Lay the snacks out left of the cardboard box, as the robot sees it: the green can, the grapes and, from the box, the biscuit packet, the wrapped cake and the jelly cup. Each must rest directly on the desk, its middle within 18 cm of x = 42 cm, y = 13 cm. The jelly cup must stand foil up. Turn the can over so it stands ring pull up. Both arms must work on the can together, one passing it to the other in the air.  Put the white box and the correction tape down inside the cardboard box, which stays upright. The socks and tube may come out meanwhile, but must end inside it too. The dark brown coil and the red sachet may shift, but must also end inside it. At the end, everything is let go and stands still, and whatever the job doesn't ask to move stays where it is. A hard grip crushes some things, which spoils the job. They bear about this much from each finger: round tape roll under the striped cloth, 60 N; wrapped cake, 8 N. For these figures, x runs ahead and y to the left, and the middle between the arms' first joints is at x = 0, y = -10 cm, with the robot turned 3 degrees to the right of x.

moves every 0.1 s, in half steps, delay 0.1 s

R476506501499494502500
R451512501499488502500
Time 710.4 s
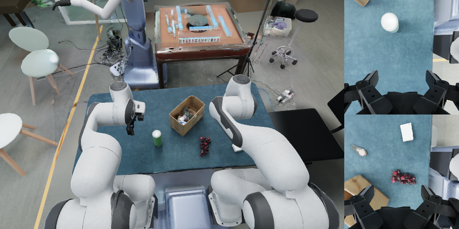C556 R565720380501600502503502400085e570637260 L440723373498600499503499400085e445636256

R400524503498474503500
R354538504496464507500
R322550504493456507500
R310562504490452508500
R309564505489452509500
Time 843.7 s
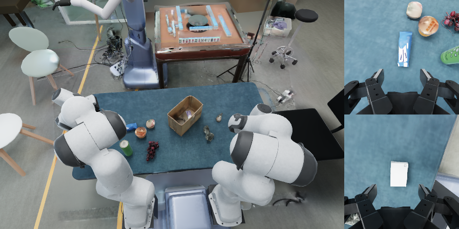C556 R606769374501600499528499404075e565629295 L384746404535592516543500410065e432632314

R500518493502506501500
R501504496503506499500
R502502497504506501500
R502502497503506499500
R502502494
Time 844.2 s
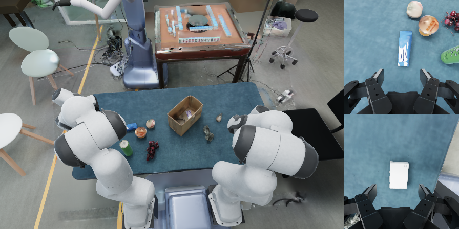C556 R606771374500600499527499404075e568628299 L384746404534593516543500410065e432632314

R500502493
R497504493
R494504494
R494502494
R496500495
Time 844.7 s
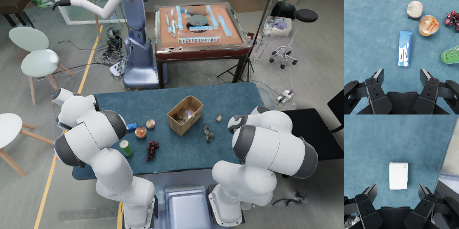C556 R606771374500600499525499403075e568628299 L384746404534593516543500410065e433633314

hold
hold
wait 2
R502516501
R500534500
R500566500
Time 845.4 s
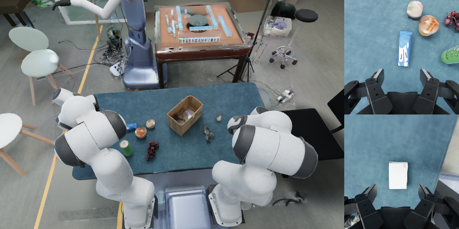C556 R606772373501600500525500403075e569629301 L384746404534593516543500410065e433633314

R497598501
R499610502
R498614503495500504500
R501598506493500503500
R504580508
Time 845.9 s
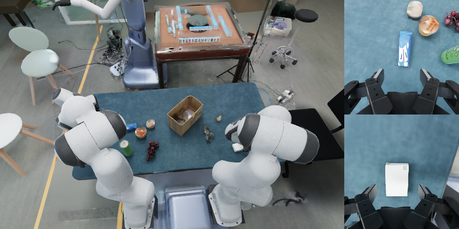C556 R604786372501600502524502403075e575630312 L384746404534593516543500410065e433633314

R507554512
R510534514
R512520515
R510514514
R509514511
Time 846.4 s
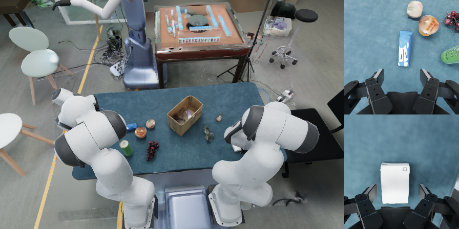C556 R604790373500600501524501403075e581633320 L384746404534593516543500410065e433633314

R507514507
R504514505497498501460
R501510503497498501460
R498506503499498502460
R496500502500500500460
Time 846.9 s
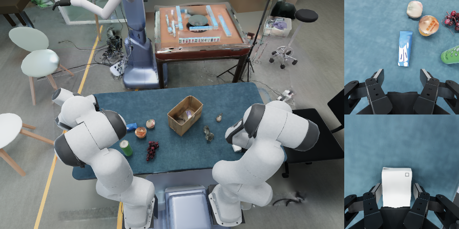C556 R606793374500600499525499403044e582634322 L384746404534593516543500410065e433633314

R497496501500500500460
R496498499500500500460
R496498499500500500460
R496498499500500500460
R496498499
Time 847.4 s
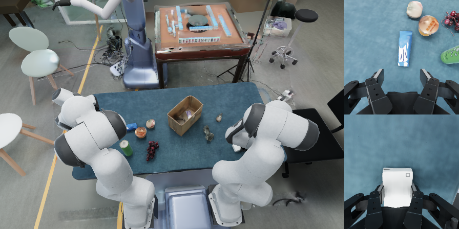C556 R606793374500600499525499403043e583634323 L384746404534593516543500410065e432633314

R496498499
R496498499
R496498499
R496498499
hold
R502498497
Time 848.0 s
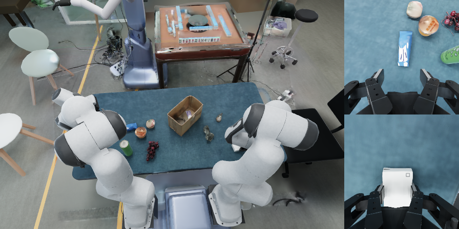C556 R605793374500600499525499403043e581633321 L384746404534593516543500410065e432633314

R502498497
R502498497
R502472497
R502446497
R498394499502498501490
R494344506503492499490
R465312520504478501490
R437300530507466500490
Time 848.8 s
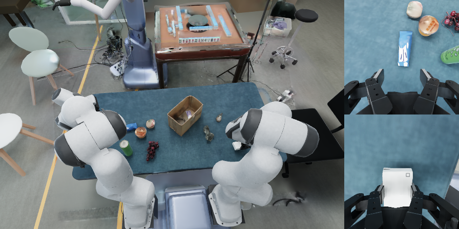C556 R604780375498600496525497403043e574631310 L384746404534593516543500410065e432633314

R392330546509448504490
R359368557509434508490
R339416566507424512490
R333450571503420514490
R331468577500418514490
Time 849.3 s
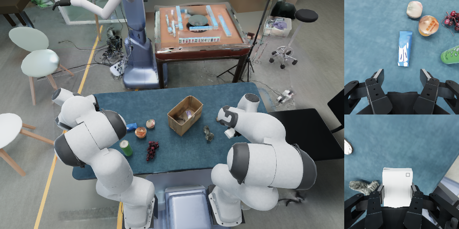C556 R580755385495600499559502420043e563629290 L384746404534593516543500410065e432633314

R333476581500416514490
R332482587497416515490
R331486592497416515490
R329488595496416517490
R329488598496416517490
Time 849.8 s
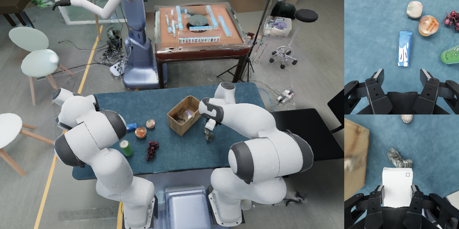C556 R548750398491600496591507460042e563629298 L384746404534593516543500410065e432633314

R329486598493416517490
R329484598493418517490
R344486591494424516490
R359488586496430514490
R396492570498444511490
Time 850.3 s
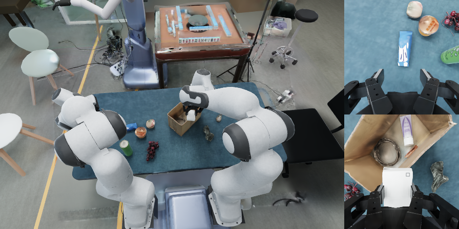C556 R517746412486598488599515506042e562632317 L384746404534593516543500410065e432633314

R426494557498456506490
R463496541501472503490
R487496527500482500490
R502496518501488498490
R506494513502490497490
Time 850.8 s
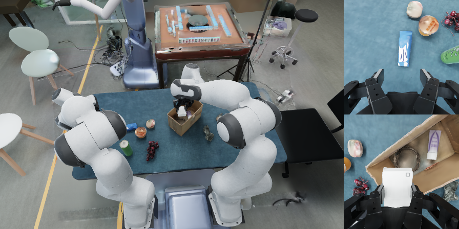C556 R507746418484597484596519521042e560635327 L384746404534593516543500410065e432633314

R507494512502490497490
R507494512502490497490
R503496509501492498490
R503498507
R501502506
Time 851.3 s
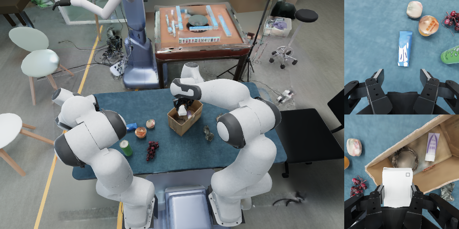C556 R508745419486598485595517525042e560635328 L384746404534593516543500410065e432633314

hold
hold
hold
hold
hold
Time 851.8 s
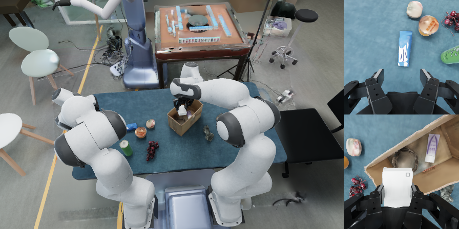C556 R508746420486598484595517525042e560636329 L384746404534593516543500410065e432633314

hold
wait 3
R499524497
R501552498
R500596500
R499634502502502501490
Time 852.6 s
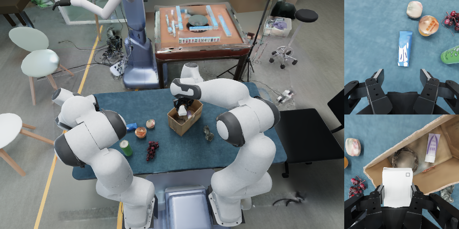C556 R508749420486598484595517525042e559637332 L384746404534593516543500410065e432633314

R498658499
R497664498
R497640498
R496614499
R497582501
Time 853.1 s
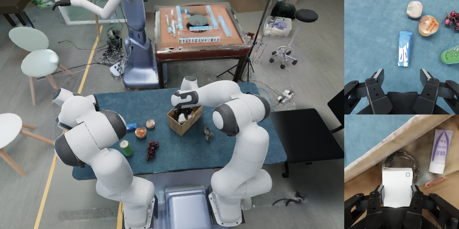C556 R508776420485597483595519524042e559644343 L384746404534593516543500410065e432633314

R499560502
R501534503
R501518503
R502508504
R502504504505502496490
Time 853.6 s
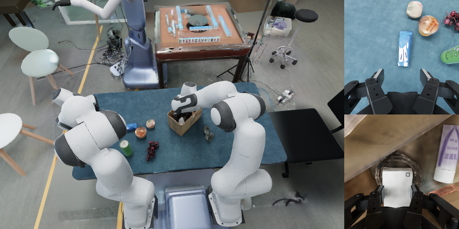C556 R508783419485597483595519524042e558648348 L384746404534593516543500409065e432633314

R502504504505502496522
R502504504504502498522
R501502503504502498522
R500502500503502499515
hold
